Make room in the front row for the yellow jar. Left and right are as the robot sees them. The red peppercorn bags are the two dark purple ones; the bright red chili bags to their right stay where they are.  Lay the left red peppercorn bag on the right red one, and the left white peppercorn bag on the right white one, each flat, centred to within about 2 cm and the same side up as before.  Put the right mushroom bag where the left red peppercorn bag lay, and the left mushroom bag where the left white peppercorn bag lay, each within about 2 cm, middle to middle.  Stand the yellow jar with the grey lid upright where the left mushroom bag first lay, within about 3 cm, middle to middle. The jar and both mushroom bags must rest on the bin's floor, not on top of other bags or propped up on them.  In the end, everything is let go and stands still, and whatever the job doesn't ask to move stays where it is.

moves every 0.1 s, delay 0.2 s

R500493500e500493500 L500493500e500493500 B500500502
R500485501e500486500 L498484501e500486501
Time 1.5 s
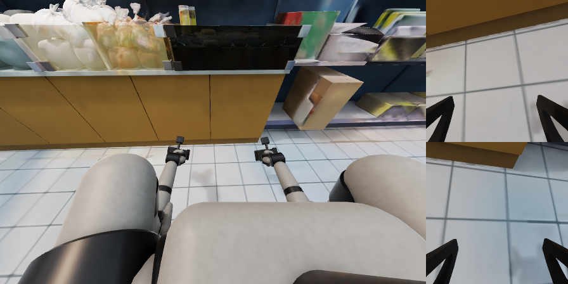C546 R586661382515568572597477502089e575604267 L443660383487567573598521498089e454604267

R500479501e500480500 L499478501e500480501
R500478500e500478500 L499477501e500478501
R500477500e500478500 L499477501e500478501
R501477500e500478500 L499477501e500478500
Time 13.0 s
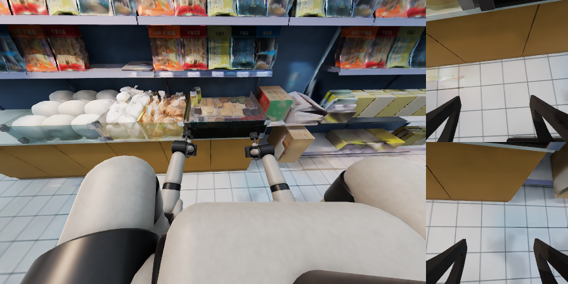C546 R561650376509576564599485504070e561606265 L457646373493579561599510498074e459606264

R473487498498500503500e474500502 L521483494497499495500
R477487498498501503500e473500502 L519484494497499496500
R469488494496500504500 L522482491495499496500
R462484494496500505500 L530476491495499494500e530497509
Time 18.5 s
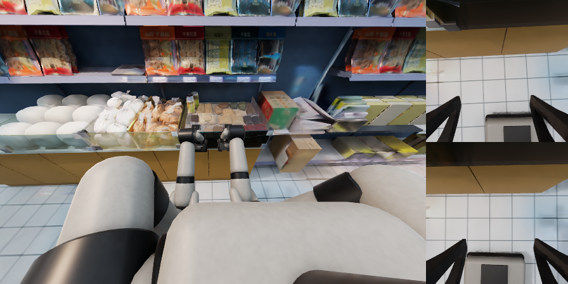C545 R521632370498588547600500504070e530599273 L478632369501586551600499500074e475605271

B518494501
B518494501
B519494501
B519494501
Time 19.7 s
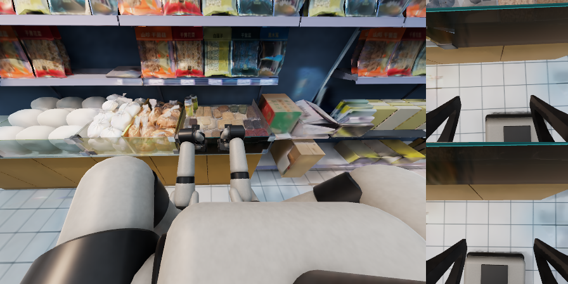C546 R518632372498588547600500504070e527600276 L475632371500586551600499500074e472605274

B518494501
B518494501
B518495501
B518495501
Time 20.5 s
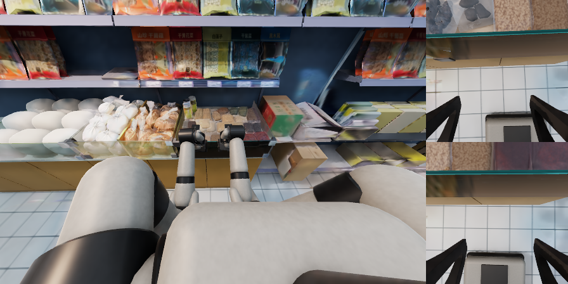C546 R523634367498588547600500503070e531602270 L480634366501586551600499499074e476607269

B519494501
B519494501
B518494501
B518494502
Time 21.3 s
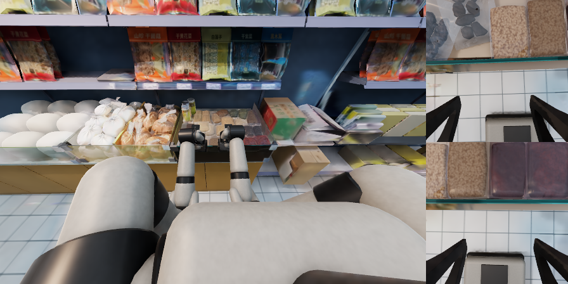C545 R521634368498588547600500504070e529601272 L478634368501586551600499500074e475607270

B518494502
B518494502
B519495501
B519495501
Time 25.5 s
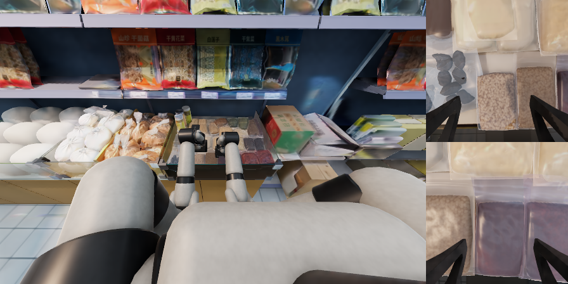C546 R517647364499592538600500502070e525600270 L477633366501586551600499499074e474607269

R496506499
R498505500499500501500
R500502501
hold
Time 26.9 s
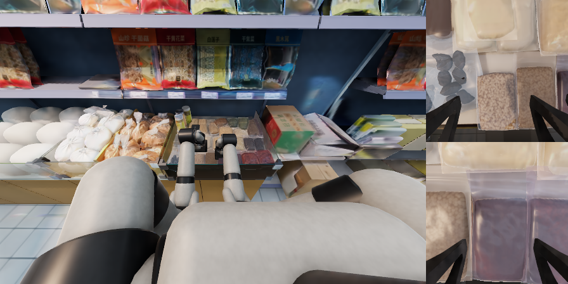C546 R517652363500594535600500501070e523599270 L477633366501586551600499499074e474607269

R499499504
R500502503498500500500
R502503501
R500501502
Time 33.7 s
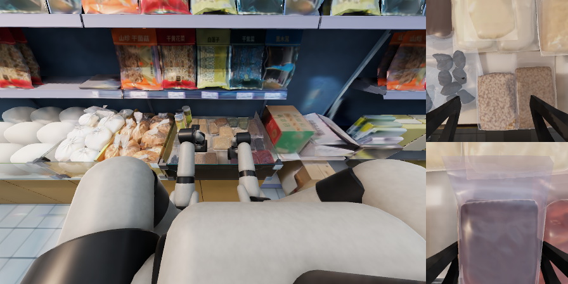C546 R536655364500595530600500499075e535602274 L477633366501586551600499499074e474607269

R499498501
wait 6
R500488500502500500500 L500514498496499500500
R500477500505500500500 L500529496492497500500
R500479500504500500500 L498525496493497500500
R502482498504501499500 L498523497494496500500
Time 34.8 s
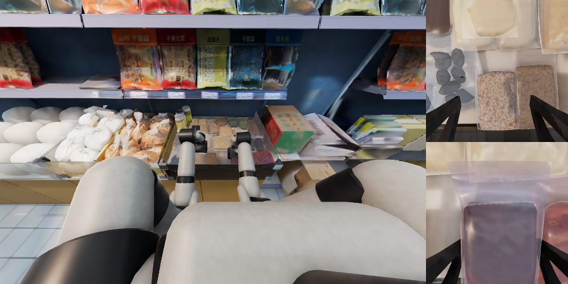C546 R536652365500594533600500499075e535602273 L477637365501588547600499500074e474606269

R502478497505501499500 L497530497492495500500e515496506
R502481498504500499500 L499525497493497500500
R517489497503500499500 L503508500
R532492496504500499500 L501499502
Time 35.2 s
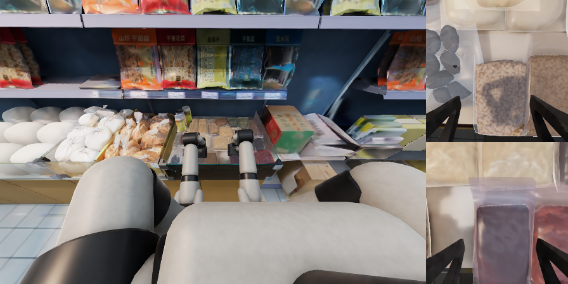C546 R535643365500591540600501499075e535603270 L476649363498593537600500505074e478606271

R533493497504500500500 L500498502
R534494496503500499500 L500498502
R533491497504500500500 L500498502e507499500
R532490498504500500500 L500498501e507499500
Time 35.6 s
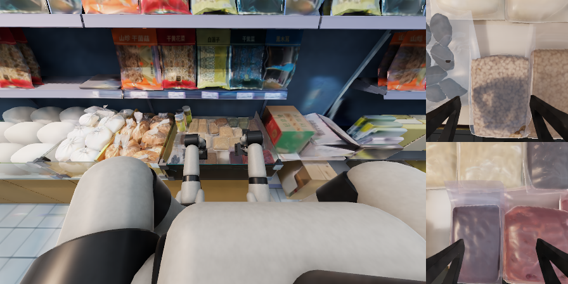C546 R546641364500589545600500499075e543606267 L476652363498594535600500505074e479606271

R532491498505500499500 L502498500
R531490498505499500500 L502499500
R531491498505500500500
R518495499
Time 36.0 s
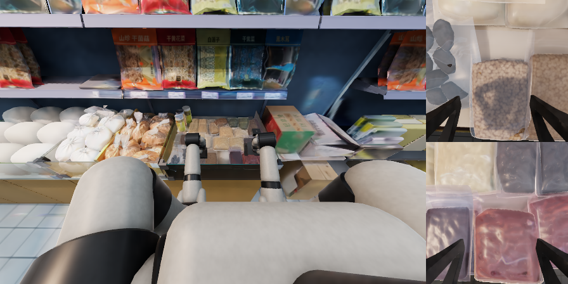C546 R559637363500586551600500498075e551608264 L476651364499593536600499505074e480605271

R512496499502499500500
R513496499
R516495499502500500500
R512495499502500500500
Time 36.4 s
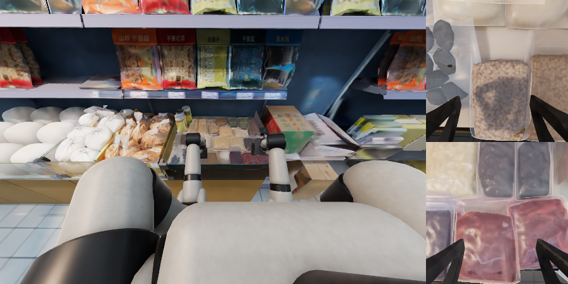C546 R567635363500584555600500499075e557609262 L476651364499593536600500505074e480605271

R509495500
R508497499501500500500
R508497499502500500500
R507496499
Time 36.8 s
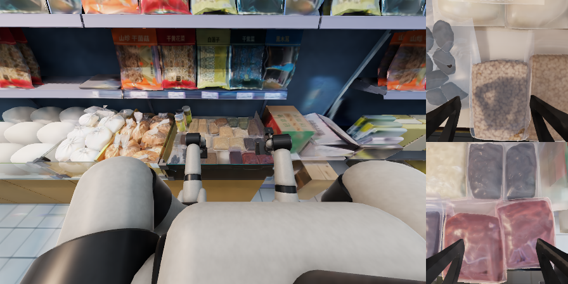C546 R572634363501583556600500498075e560609261 L476651364499593536600499505074e480605271

R507498498
R505498499
R502497500
R501497500
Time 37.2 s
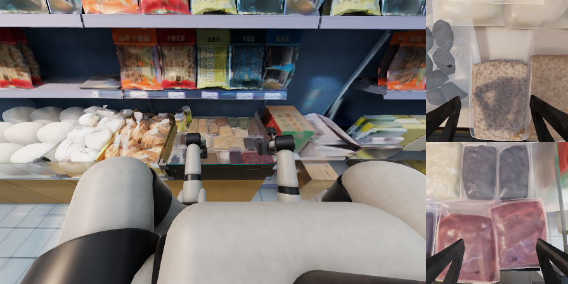C546 R574634363501582558600500498075e561609260 L476651364499593536600499505074e480605271

R500498499
R500498499
R501498500
R501498500
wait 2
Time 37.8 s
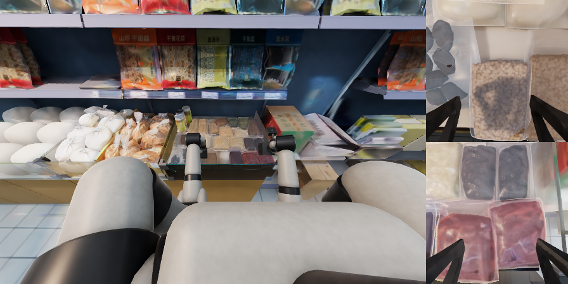C546 R575633363501582558600500498075e562609260 L476651364499593536600499505074e480605271

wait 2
L501501501499500500500
L501503503497500500500
L501504504497499500500
L499502504498499501500
L497503504498499501500
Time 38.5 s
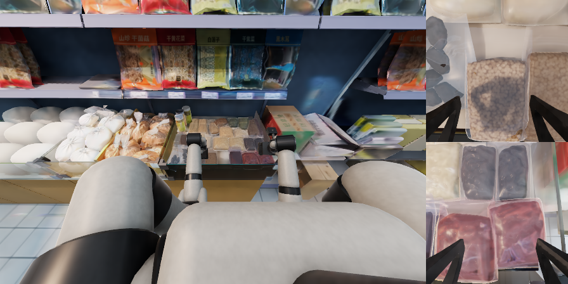C546 R575633363501582558600500499075e562609260 L477652364499594534600499505074e481605272

L497504503
L496504503
L497504502
L495505501
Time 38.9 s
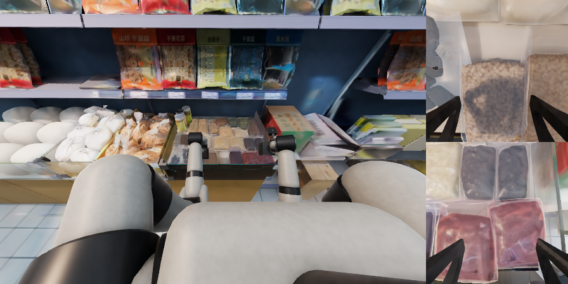C546 R575633363501582558600500499075e562609260 L478655365499595531600499505074e481604274

L495505501
L495506501
L496506500
L497506500
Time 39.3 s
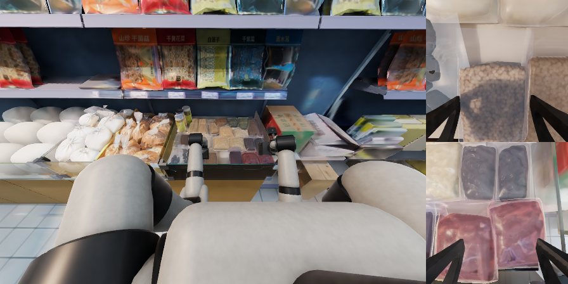C546 R575633363501582558600500499075e562609260 L478656365499595532600499505074e482604275

L497507501
L497507500
L497506499
L497506498
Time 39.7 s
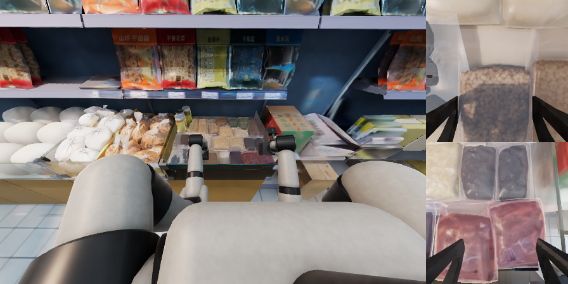C546 R575633363501582558600500499075e562609260 L478658366499595532600500505074e482604275

L497505497
L497505497
L497504497
L497504497
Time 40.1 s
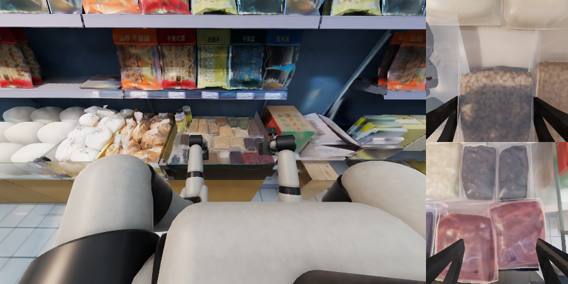C546 R575633363501582558600500499075e562609260 L478659366499594533600500505074e482603275

L497504497
L497504497
L498501498
L498497501
L498497501
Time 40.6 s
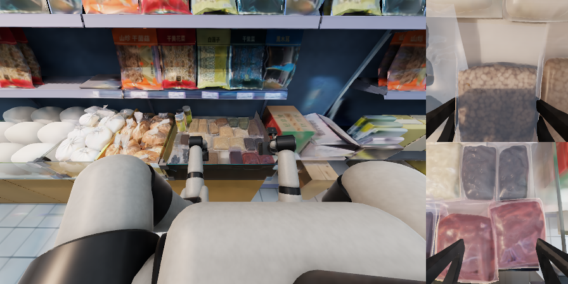C546 R575633363501582558600500499075e562609260 L478661365499595531600500505074e482604274

L498498501
L499498501
L499498501
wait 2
L500499500500500500495
L500499500500500500495
L500499500500500500495
L500499500500500500495
L500499500500500500495
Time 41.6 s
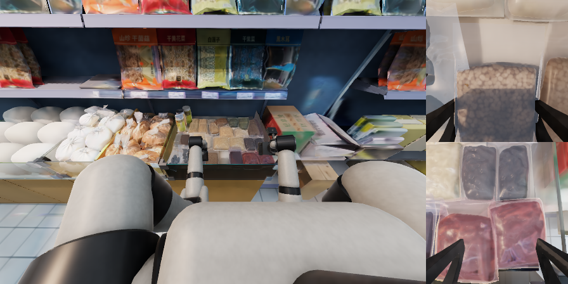C546 R575633363501582558600500499075e562609260 L477661365499595531600500505071e482604274

L500499500500500500495
L500478500502500500508
L500458500504501500500
L502468501503501500500
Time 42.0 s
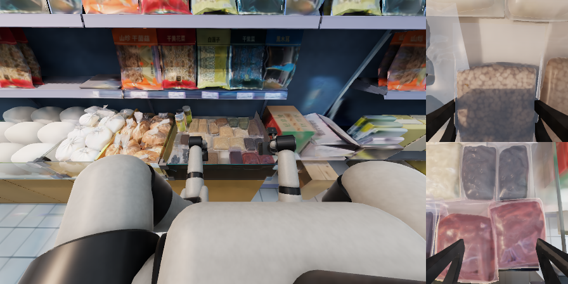C546 R575633363501582558600500498075e562609260 L477660365499595531600500506070e482604274

L504488502
L503500498
L503501497
L503501497
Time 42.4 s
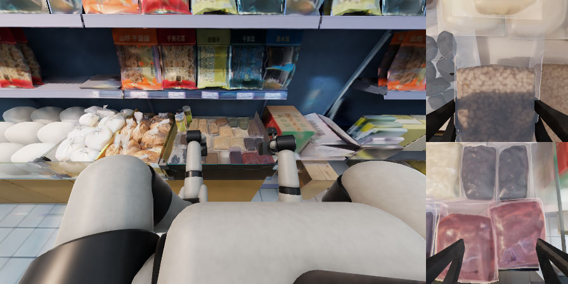C546 R575633363501582558600500499075e562609260 L476649367498593536600500506070e481604274

L503501498
L503500498
L502499499
L502499500
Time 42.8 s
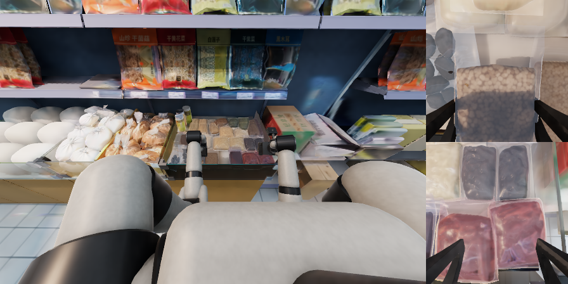C546 R575633363501582558600500499075e562609260 L476650366498593535600500506070e481604274

hold
L501498500
hold
hold
hold
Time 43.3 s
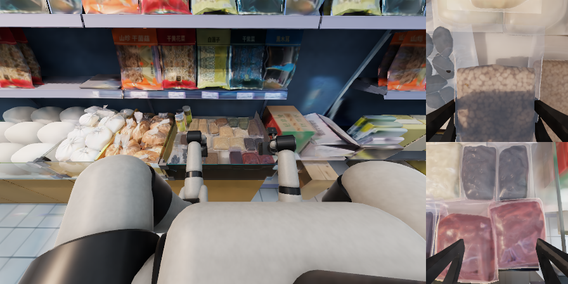C546 R575633363501582558600500499075e562609260 L477650366498594535600500506070e482604274

hold
L515499501499501500500
L530499502498502500500
L533498503
L525498503499501499500
L520500502
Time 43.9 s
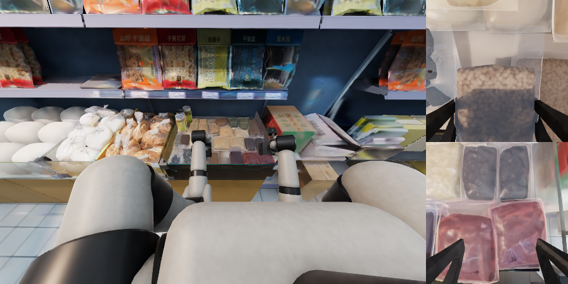C546 R575633362501582558600500498075e562609260 L485650366500594534600499503070e485603275

L520499503
L517497504500501500500
L512498503
L507501503e511496500
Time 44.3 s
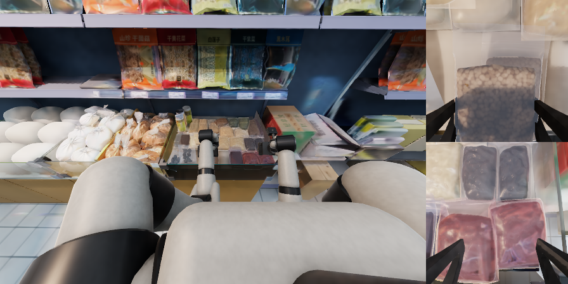C546 R575633363501582558600500499075e562609260 L493651366501595531600498502070e491601276

L504503503e510496499
L506505502
L505506501
L503505502
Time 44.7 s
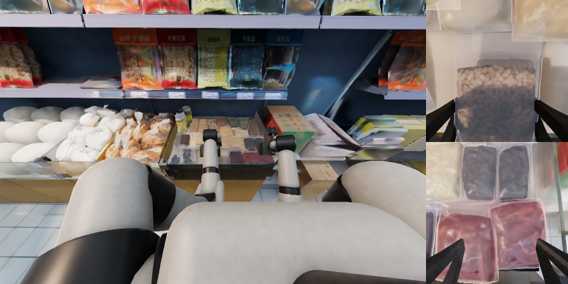C546 R575633363501582558600500499075e562609260 L496652366500595531600499502070e494600276

L501503503
L499502503
L498501503501500501514
L497500502501500501509
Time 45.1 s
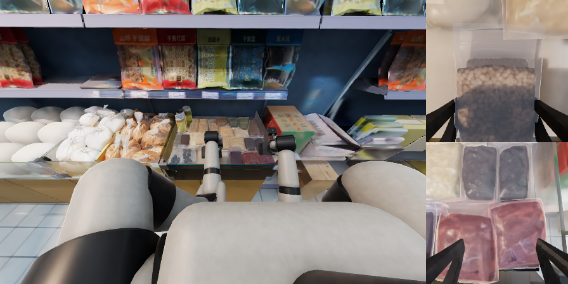C546 R575633363501582558600500499075e562609260 L498654366501595531600498501070e495600276

L497499502
L497499502
L497499502
L497499502
